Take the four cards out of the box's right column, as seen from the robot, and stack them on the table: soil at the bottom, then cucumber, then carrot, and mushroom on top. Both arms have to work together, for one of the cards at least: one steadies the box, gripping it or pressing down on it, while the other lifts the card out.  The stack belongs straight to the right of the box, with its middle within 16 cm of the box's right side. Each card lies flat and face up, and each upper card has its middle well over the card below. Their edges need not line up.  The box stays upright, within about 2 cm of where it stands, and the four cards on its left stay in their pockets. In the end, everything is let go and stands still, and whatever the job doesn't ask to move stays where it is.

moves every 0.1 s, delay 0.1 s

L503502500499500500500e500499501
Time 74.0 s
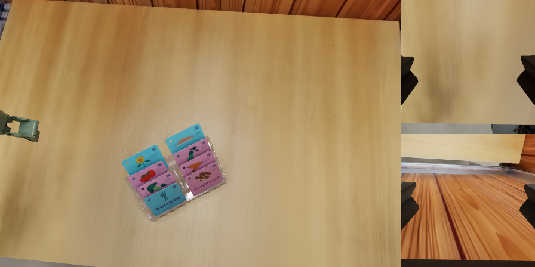C573 R620588288501596530503470595077e570564276 L402656294501600502600499495077e371633261

L514507499495501498500e503499502
L525514497490501496500e504497505
L535520494486501495500e505495507
L542524490483499495500e507494509
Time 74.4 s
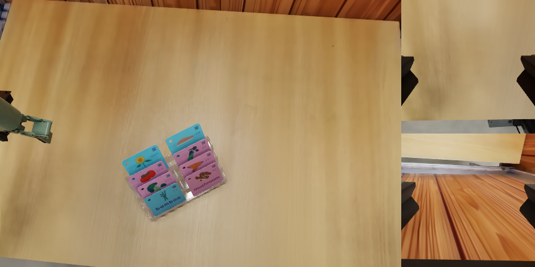C573 R620588288501596530503470595077e570564276 L410660293504600492600496494077e371632262

L546526486480496495500e508493510
L548527482478494495500e509491511
L547526481477490495500e509491511
L545523483477487497500e509491511
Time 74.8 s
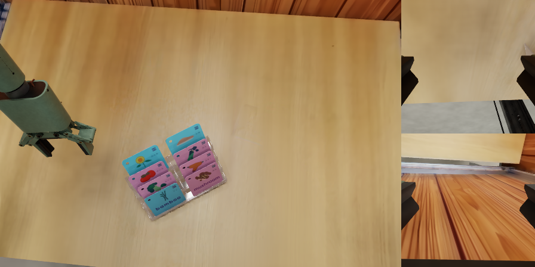C573 R620588288501596530503470595077e570564276 L428672287511592464599490505077e374628266

L541521487479484498500e510490511
L536519493481482499500e508492509
L531516496484483500500e509493508
L526513501487484501500e508494507
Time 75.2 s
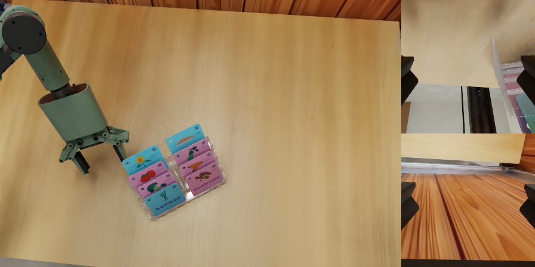C573 R620588288501596530503470595077e570564276 L443682282524578442595494532077e377624270

L518510503491488501500e506496505
L511505502495493500500e504498503
L506501500498497500500e502500501
L503499499
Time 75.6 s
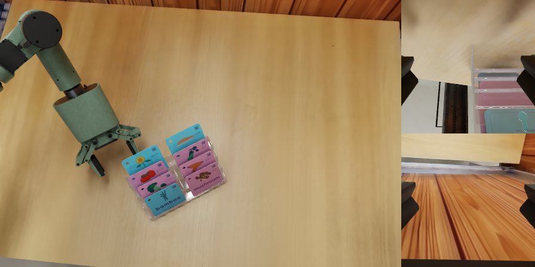C573 R620588288501596530503470595077e570564276 L449686283532572438589500546077e379623272

L503498499
L503498499
L503499499
L503499499
L502499499
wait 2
Re500500500
R501501500498498499500e500500500
R501503500495496498500e499500499
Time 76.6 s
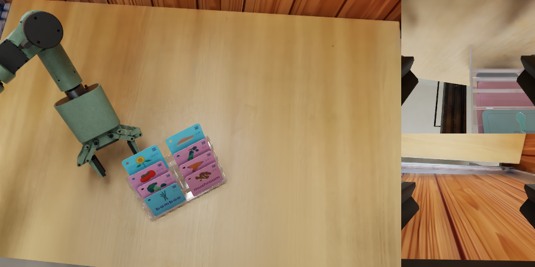C573 R620588288502596529502471596077e570564276 L450686283532572438588500547077e379623272

R501504501493493498500e498500499
R502504501491491498500e498499499
R502505502489489497500e497499498
R502507503487487497500e496501498
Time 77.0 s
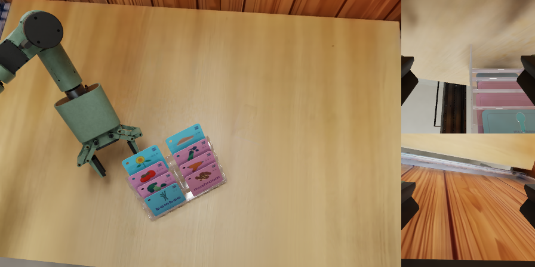C573 R621590288502598517490483598077e569564276 L450686283532572438588500547077e379623272

R501509505486485497500e496501498
R500510507485482497500e495501497
R499512509484479497500e494501496
R497514511484476497500e494500496
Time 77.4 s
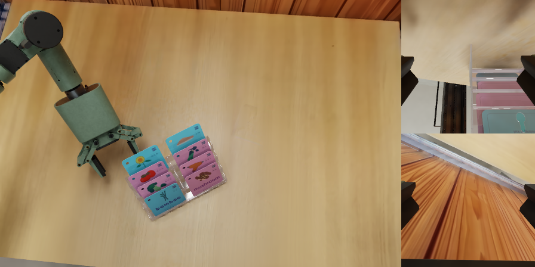C573 R621594290504600496465505594077e568564275 L450686283532572438588500547077e379623272

R494516513483474499500e493500496
R491519516483472500500e494499496
R487521518484470501500e493500495
R482524519484468502500e492500495
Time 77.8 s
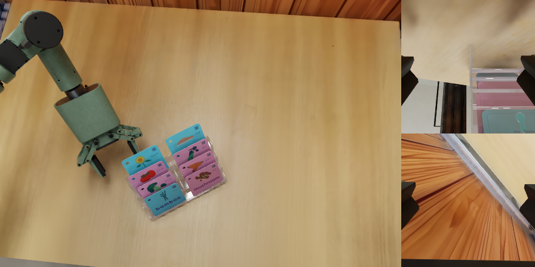C573 R618602297511596475431526568077e565564273 L450686283532572438588500547077e379623272

R478526520484466503500e492500495
R471529522485464504500e492499495
R464530522486464505500e492499494
R458531520487463507500e492499494
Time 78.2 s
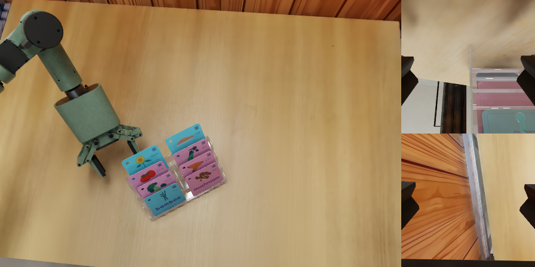C573 R608614306523590462407531517077e562564271 L450686283532572438588500547077e379623272

R450532518488461509500e492498494
R444531514489462509500e492498494
R437531511490462510500e492498494
R433528506491462512500e493497495
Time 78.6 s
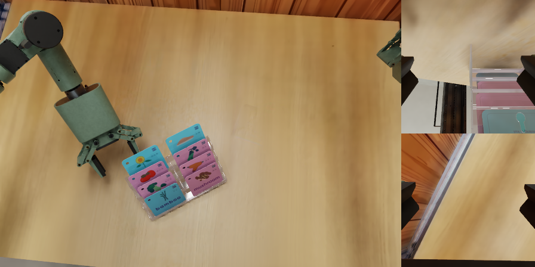C573 R585628313533587463411516458077e558563269 L450686283532572438588500547077e379623272

R428524501492462513500e493497494
R425520496493464513500e494497495
R423516491494465513500e494497495
R424511486496467513500e493497494
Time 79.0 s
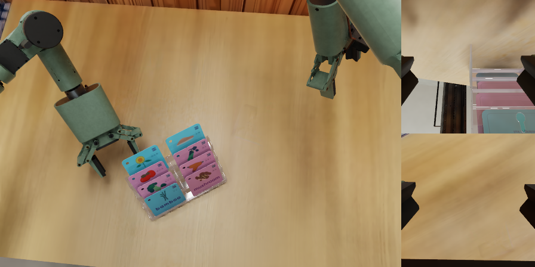C573 R554637314534590473446495416077e555562266 L450686283532572438588500547077e379623272

R427506482497468513500e490497492
R429502479497470513500e494497495
R434498477498473513500e500499500
R441494476498476512500e498501499
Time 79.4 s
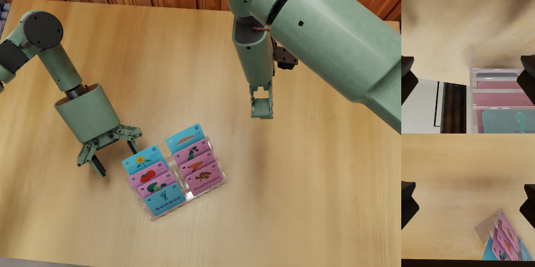C573 R523639307525595484493485401077e552560264 L450686283532572438588500547077e379623272

R447492477499479511500e493500494
R453492477500482509500e495499496
R462491480500484508500e497498498
R471492483500488507500e500498500
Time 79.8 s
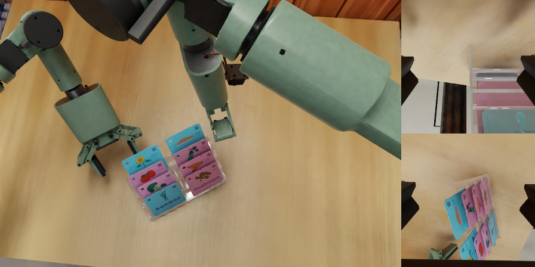C573 R501636298515598489525485404077e551560263 L450686283532572438588500547077e379623272

R480494488500491505500e501499500
R489496494500495502500e498499498
R496499497e498500499
Re502500502
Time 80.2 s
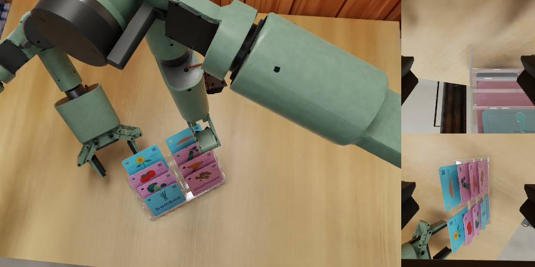C573 R494634293510599490536487408077e550559262 L450686283532572438588500547077e379623272

hold
hold
hold
R498505501498500503493 L502503498500500500488
R497511502497500505493 L504505496500500500488
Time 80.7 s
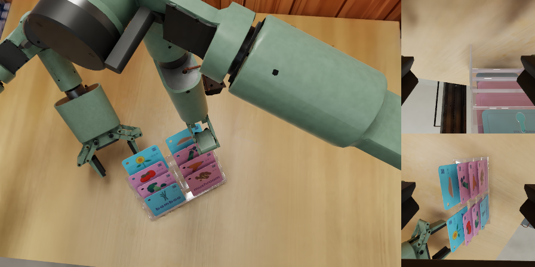C573 R493634293509599490537487408076e551560262 L450686283532572438588500547076e379623272

R498511502497500504495 L504505496500500500491
R498511502497499505496 L504505495500501500491
R497513502497499506500 L505506494500501500493
R498511502497500504500 L505505495500500500494
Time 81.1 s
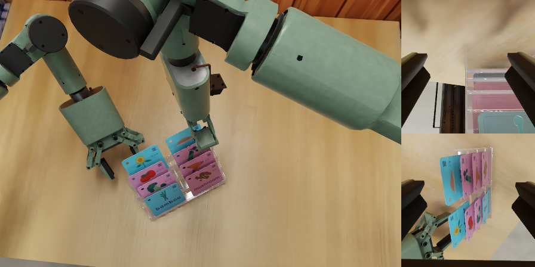C573 R492639294502599486539487409067e556563267 L452687281532572438589499546059e380624271

R497511501497500504493 L504504495500500500489
R497513502496500506494 L503504494500500500491
R498510502497500505500 L502503494500500500493
R498510502497500504496 L502502495500500500491
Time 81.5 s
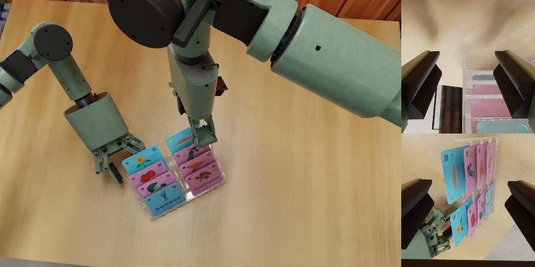C573 R491643295495598482539485409058e560568271 L454689279532572438589499546044e380625270

R496512502497499505500 L503502495500500500492
R497511501497499504500 L502502496500500500493
R498511502497500505494 L501502497500500500490
R497512502497500506495 L501502497500500500491
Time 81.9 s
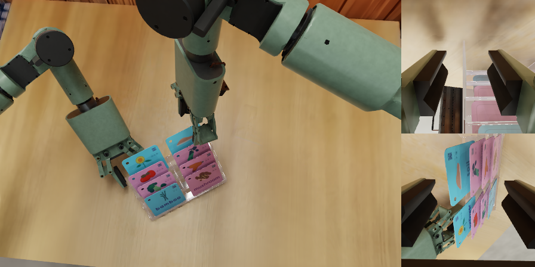C573 R490648296488597478542485410054e563572273 L455689277532572438589499546034e380626269

R498511501497499504500 L501501497500500500494
R498511502497500504496 L501501498500500500491
R496512501496500505500 L501501499500500500492
R498510501497500504500 L501500499500500500493
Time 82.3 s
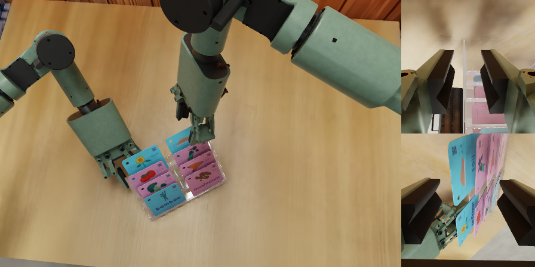C573 R488652297481595474544484411046e566576274 L455690276533572438589499546019e379627269

R498510501497500505494 L500500500500500500493
R497513502496499506495 L500500500500500500493
R498511502497500504500 L500500500500500500495
R497510498 L500500500500500500495
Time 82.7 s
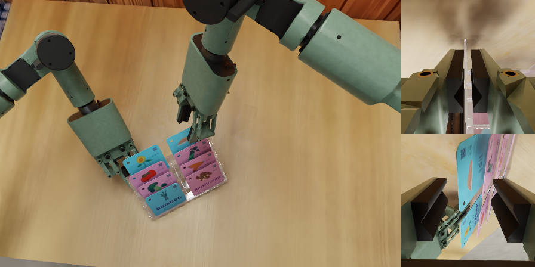C573 R488657298475592469545483412037e568580275 L455690276533572438589499546005e379627269

R497512496 L500500500500500500495
R497512496
R497508497
R499505498
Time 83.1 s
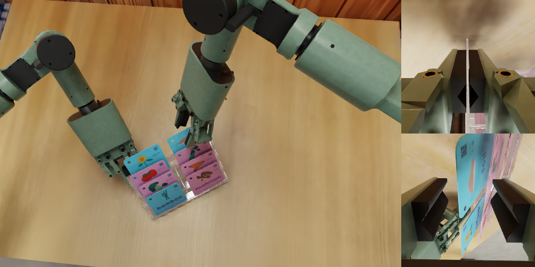C573 R486661296473591468545483412037e568583275 L455690276533572438589500546002e379627269

R503502494500500500491
R506501490500500500491
R507500491500499500483
R506498493500499500491
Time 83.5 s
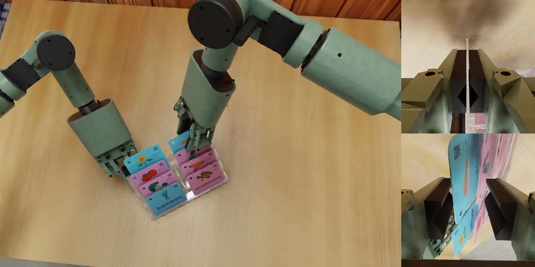C573 R487662293474591469545483413025e572586276 L455690276533572438589500546002e379627269

R503497497500500500486
R500496501500500500493
R499497501500500500487
R500499500500500500494
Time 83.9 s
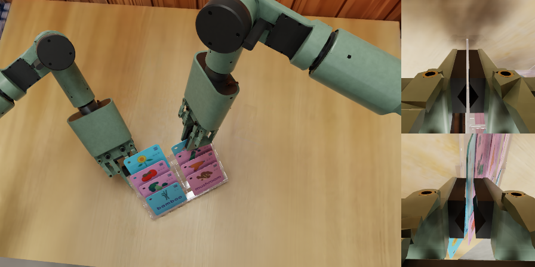C573 R488662292474591468545482413004e575586277 L455690276533572438589500546002e379627269

hold
hold
hold
hold
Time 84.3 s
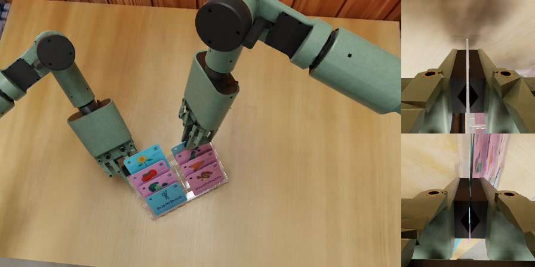C573 R488661292474591468545482413001e575586277 L455690276533572438589500546002e379627269

R499494501
R499489502
R499487502
R499492501
R499492502
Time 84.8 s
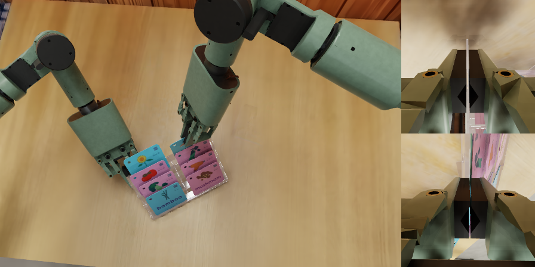C573 R488657293474591469545483413001e574584277 L455690276533572438589500546002e379627269

R499491502
R498490502
R499491501e500489501
R499492501e501490501
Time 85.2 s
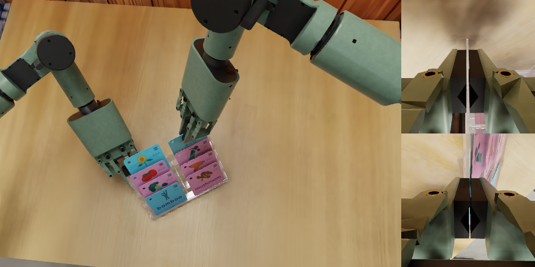C573 R487654294474591468546483413001e573581277 L455690276533572438589500546002e379627269

R500493502
R499495501
R499495501
R500495501
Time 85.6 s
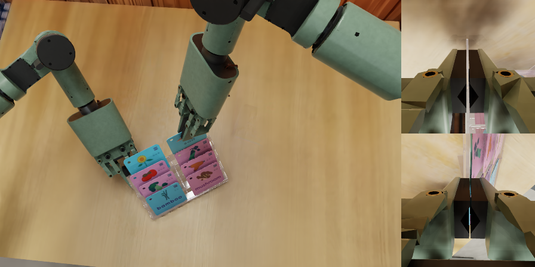C573 R487651294474591468545483413001e572578277 L455690276533572438589500546002e379627269

R500495501
R499495501
R499496501
R500497500
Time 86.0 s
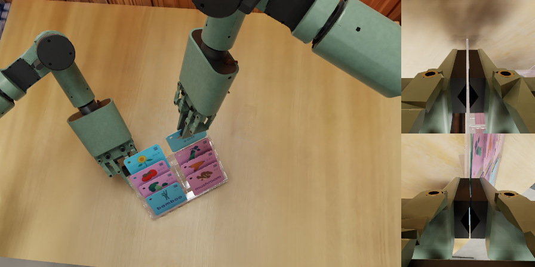C573 R487649295474591469545483412001e572577277 L455690276533572438589500546002e379627269

R500497500
R500497501
R499497501
R500497501
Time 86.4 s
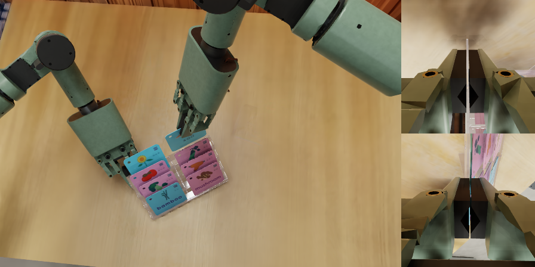C573 R487648295474591469545483413001e571576277 L455690276533572438589500546002e379627269

R500497500
R500497500
R499498500
R499498500
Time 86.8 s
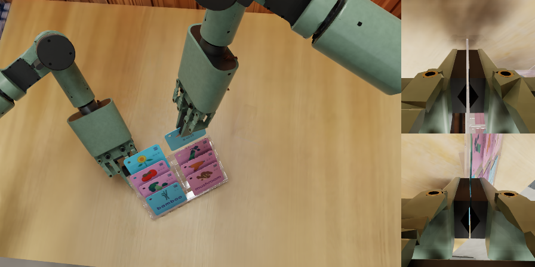C573 R487647295474591469545483413001e571575277 L455690276533572438589500546002e379627269

R500497500
R500497501
R500498501
R500498500
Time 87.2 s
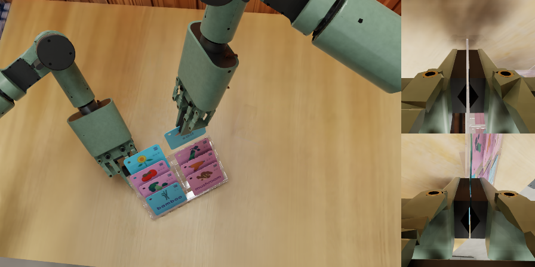C573 R487646295474591469545483413001e570575276 L455690276533572438589500546002e379627269

hold
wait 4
R500501498e501503501
R500503493498500501500e502510501
R500506486495500501500e502518500
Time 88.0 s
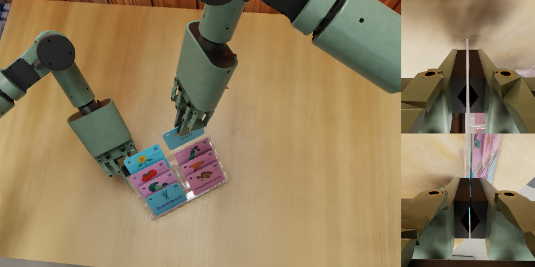C573 R486645294473591468546483413001e570576276 L455690276533572438589500546002e379627269

R502509482493500501500e502527499
R503509480491501502500e504534498
R505508482490503503500e507540497
R509508487490504503500e509544495
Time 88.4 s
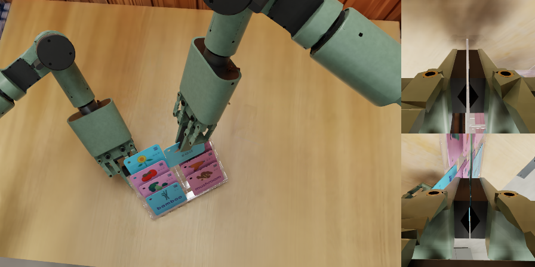C573 R487648287470586459545475415001e572587276 L455690276533572438589500546002e379627269

R515510493490506503500e510547492
R520512500491510503500e513550490
R527515506491513502500e515550487
R534519511490515500500e514546485
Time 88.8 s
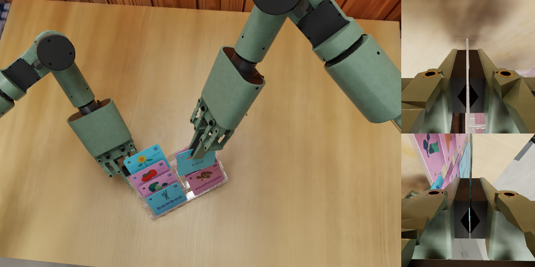C573 R494652285461578451537465414001e576607272 L455690276533572438589500546002e379627269

R540523514490517499500e514543483
R543525513491517498500e514540482
R545527511491517497500e514536482
R544526508492516496500e513530484
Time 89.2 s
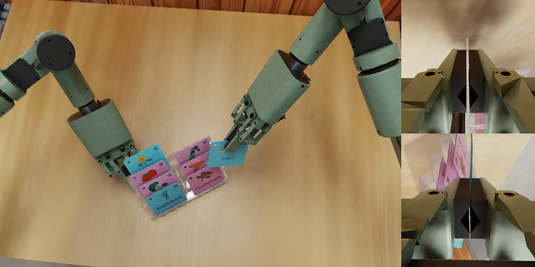C573 R511661291450572452515452413001e582624265 L455690276533572438589500546002e379627269

R539523505493514496500e511525486
R530518503494510497500e508517489
R518511501497506498500e505510494
R507505499e502505497
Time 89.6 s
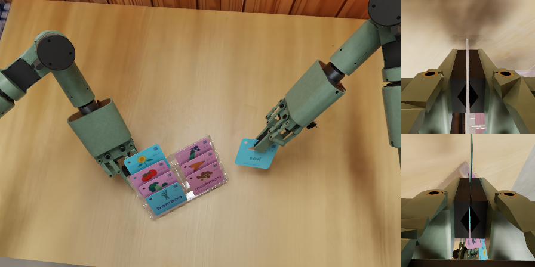C573 R526670293445570455497444417001e586633260 L455690276533572438589500546002e379627269

hold
hold
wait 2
R499505499495506500500
R499511498490512501500
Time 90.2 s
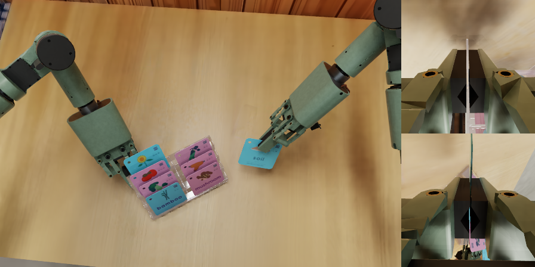C573 R527671293444570455494443418001e586635259 L455690276533572438589500546002e379627269

R499513497489514502500
R499513497489514501500
R499514497490512501500
R499514497492510501500e510514489
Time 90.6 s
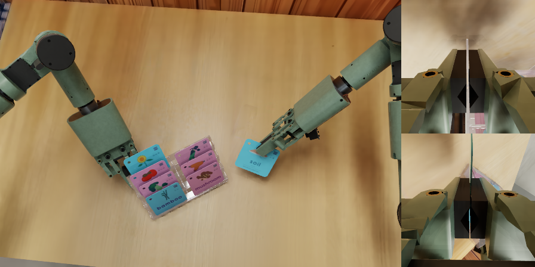C573 R527676292434562457480430431001e587640254 L455690276533572438589500546002e379627269

R500513498493509501500e511513490
R500513499491511501500
R500513499489514501500
R500514499489514501500
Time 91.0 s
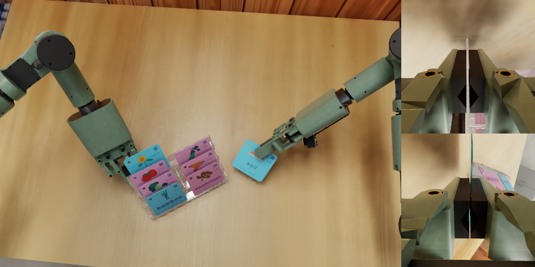C573 R527682291426555461471422445001e589646249 L455690276533572438589500546002e379627269

R500514499489514501500
R499510499494508501500e509510489
R499507499e512506496
R502506500500500500514
